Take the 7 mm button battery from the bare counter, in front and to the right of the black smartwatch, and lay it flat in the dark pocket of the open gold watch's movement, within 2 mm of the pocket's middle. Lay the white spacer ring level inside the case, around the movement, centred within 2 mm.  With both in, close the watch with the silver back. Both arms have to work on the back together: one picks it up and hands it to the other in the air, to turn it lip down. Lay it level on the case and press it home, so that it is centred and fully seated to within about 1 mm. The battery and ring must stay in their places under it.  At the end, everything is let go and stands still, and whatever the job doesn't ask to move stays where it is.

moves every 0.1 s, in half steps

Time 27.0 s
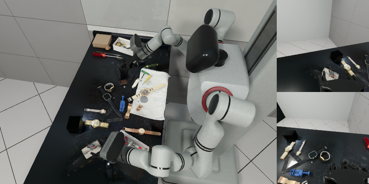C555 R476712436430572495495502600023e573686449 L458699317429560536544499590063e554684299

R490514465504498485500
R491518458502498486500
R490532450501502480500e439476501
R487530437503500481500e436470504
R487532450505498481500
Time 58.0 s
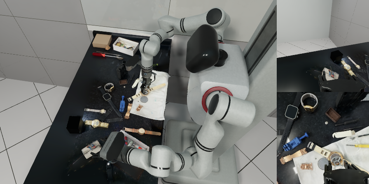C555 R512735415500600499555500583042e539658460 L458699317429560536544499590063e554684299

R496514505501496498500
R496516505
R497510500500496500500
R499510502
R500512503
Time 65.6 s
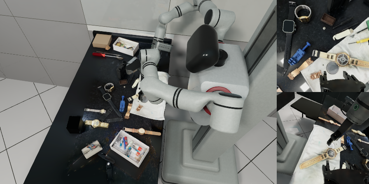C555 R516722432478577441406468493056e583640496 L511735403500600500577500564057e516648350

R504494501497468510500
R503494500497466513500
R506494500497466513500
R504494501495466512500 Le492480501
R501494498498482506500 Le493482499
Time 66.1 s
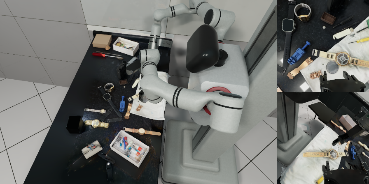C555 R517721434487575435416457467056e579644495 L512735403500600500577500564057e515646350

R499496492
R501498493
L503502497
hold
hold
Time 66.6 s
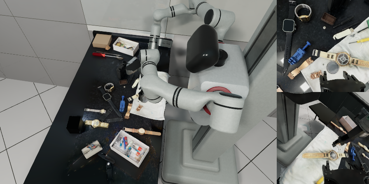C555 R517721433488574434416457467056e579644495 L512735402500600500577500564057e515645350

hold
hold
L499502502500516500500
L497504503500530500500
L497506503500532500500
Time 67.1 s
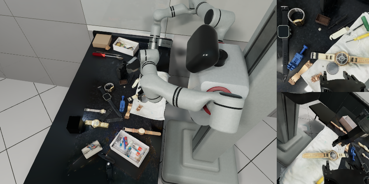C555 R517721433488574434416457467056e579644495 L511736403500600500585500552057e515645350

L500508503500532500500
L499508502500530500500
L499508502500532500500
L499508502500532500500
L499508502500532500500e499490507
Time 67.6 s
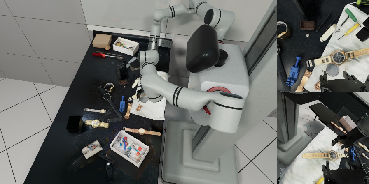C555 R517721433488574434416457467056e579644495 L511738403500600500597500523057e515645351

L499508502500532500500e499488507
L495504503500532500500
L496506502500532500500
L499508502500530500500
L500506500500516500500
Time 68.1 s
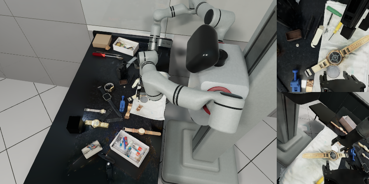C555 R517721433488574434416457467056e579644495 L510739404500600500600500496057e516644352

hold
hold
hold
L500504503
L499510504
L500512503
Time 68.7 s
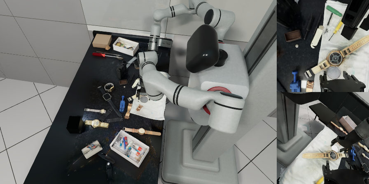C555 R517721433488574434416457467056e579644495 L510740404500600500600500495057e516644353

L502512501
L500510500
L498508499
L498506499e502490507
L500506500e502490507
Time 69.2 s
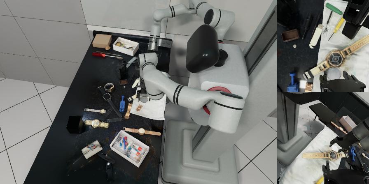C555 R517721433488574434416457467056e579644495 L510743404500600500600500494057e517644354

L496502502
L498504499
L500500500
hold
L500498500
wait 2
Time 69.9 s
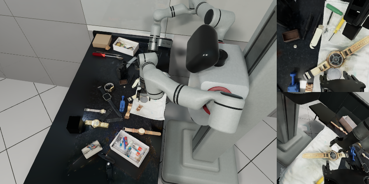C555 R517721433488574434416457467056e579644495 L510742404500600500600500495056e517644354

hold
L498500499
L498502499
L500502500500500500486
L500502500500500500486
L500502500500500500492
L500502500500500500495
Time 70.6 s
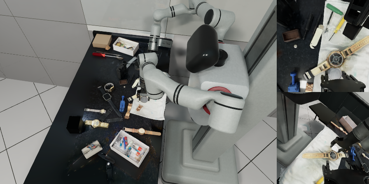C555 R517721433488574434416457467056e579644495 L510742404500600500600500495048e517644354

L500502500500500500495
L500502500500500500495
L500502500500500500505
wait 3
R498492493492500501500 L498498496
R499486486483500501500 L499496492
R501484480480500502500 L499476486
R502484478480500502500 L497458482
R501482480479500503500 L496450483511494493500
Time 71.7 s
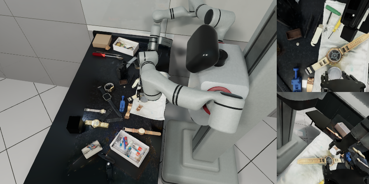C555 R517717429486564424418450473056e579649493 L510737402501600502600499495048e513641348

R501482483479500503500 L499450486522490487500
R501482480480502502500 L494458485527486483500
R501482480480502502500 L498464490530486480500
R501484480480500502500 L501470490531484479500
R500484482480500502500 L501472493532484480500
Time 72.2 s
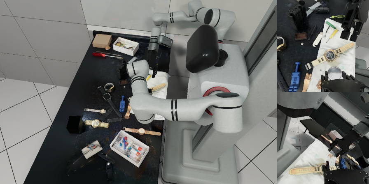C555 R517713424485549414419444482056e580655491 L511727400515595528599484503048e506643325

R501480480479500503500 L501472493532484480500
R500480479479500503500 L501470493531484479500
R501482480479500503500 L501470493531484479500
R500482482479500503500 L501470493530484480500
R498480480480500502500 L502472491530484480500
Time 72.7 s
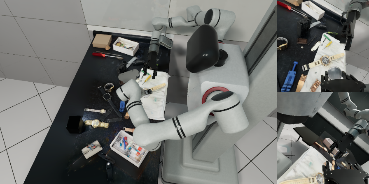C555 R516708420483533407421439493056e578661487 L511719399525579555593465508048e511651304

R500478479480500502500 L504470493532484480500
R500478479481500505500 L504470493531484479500
R500480479481500505500 L502470494531486479500
R498480477479500503500 L501470493531486479500
R496478476479500503500 L504470493531484476500
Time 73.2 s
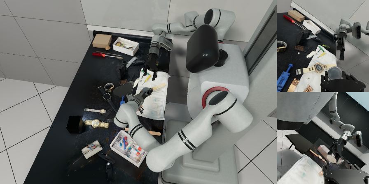C555 R516703414482516403423437504056e576666482 L512711397529555578585447506048e522661293

R496478473479500503500 L502470494532484477500
R496478471481500505500 L504470493531486479500
R497478469483500504500 L504470493531486479500
R497478469485500503500 L502468494531486479500e551544504
R496484471492500501500 L502470494528486479500
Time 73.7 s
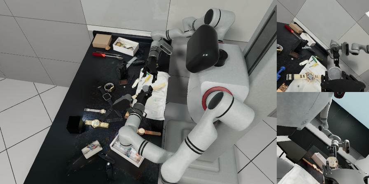C555 R515698407482501402424436513056e574671477 L512703396526526593573432498048e534672290

R495490475 L504474495524488484500
R495494481 L503480497520492485500
R501498490e503510490 L501488498512496492500
R501500493e503510490 L501490498509496495500
R501498490 L500486497511494493500
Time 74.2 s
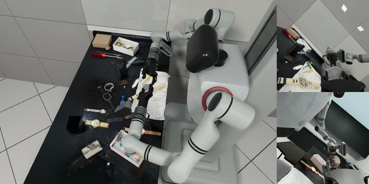C555 R514697403482501402424436513056e576673476 L513699395522511597568427493048e540676292

R497498487 L500488497512494492500
R497498487 L500486497512494492500
R499498489 L501486496512494492500
R501500493 L500490497509496495500
L498496499
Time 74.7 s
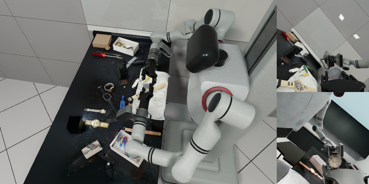C555 R514696400482500402425436513056e576673475 L513697394518501598563423489048e544679293

hold
hold
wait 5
R498500493
R497502487
R496502486
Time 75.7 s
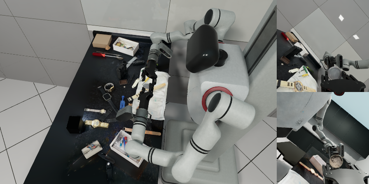C555 R513696398482501402424436513056e576674475 L513696394518500598563423489048e544679293

R496500486
R496500486
R498500490
R498498490
R499498489
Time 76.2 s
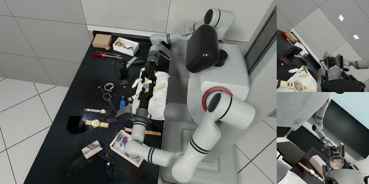C555 R513696395482501402424436513056e576675474 L513696394518500598563423489048e544679293

R499500492
R500500494
hold
hold
hold
hold
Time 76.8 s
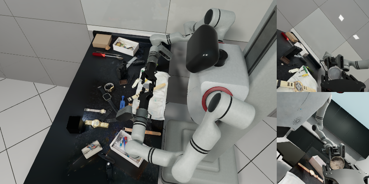C555 R513696394482501402424436513056e576675473 L513696394518500598563423489048e544679293

R500500500499500502484
R500500500499500502484
R500498500500500500490
R500498500500498500493
R500500500499498502493
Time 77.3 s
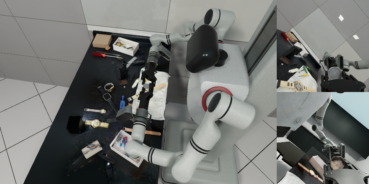C555 R513697394482500402424436513048e576675473 L513696394518500598563423489048e544679293

R500500500499500502493
hold
hold
hold
hold
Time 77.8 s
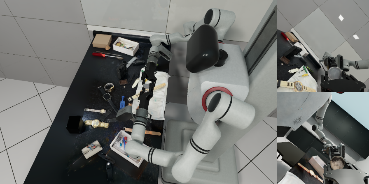C555 R513697394482500402425436514048e576675473 L513696394518500598563423489048e544679293

L500500500500500500514
L500500500500500500511
L501500498500500500506
hold
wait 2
R501500508 L499502492
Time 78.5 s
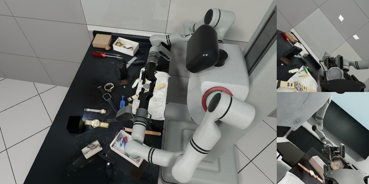C555 R513697394482500402425436514048e576675474 L513696394518500598563423489058e544679293

R501500514 L497500482
R500510518515500497490 L492496457
R497520519531500494490 L487490437
R497518516524502496490 L489494457
R499522517524502496490 L492492457
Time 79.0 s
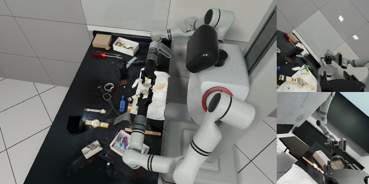C555 R512698397483513402424436505048e578671478 L511695385517500598563423489058e544676289

R500528518532500493490 L490490440
R499518517524500496490 L488494456
R499518517525500498490 L491492458
R500526518534500494490 L491488443
R497516516523500498490 L489492457
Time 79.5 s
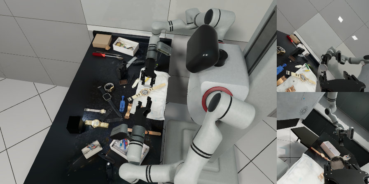C555 R513704400484537409420441490048e578663485 L509693371517500598563423489058e542672284

R497518516525500498490 L497496487
R499526517534500494490
R495524522539500497490e475454521
R495526525539500497490
R495524525538498498490
